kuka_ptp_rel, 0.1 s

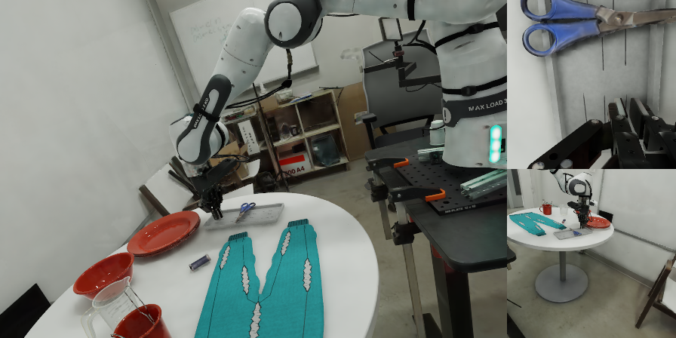R joints -13 64 -2 -71 2 134 1, 707 -189 31, -3 1 -100, 30 95 0, 13. Camera 346 679 439, 21 -93 -30, -95 -11 -30

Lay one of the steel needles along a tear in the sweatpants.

PTP_REL {A1 0.01, A2 0.27, A3 0.00, A4 0.36, A5 0.00, A6 -0.13, A7 0.02}
GRIP(12.1)
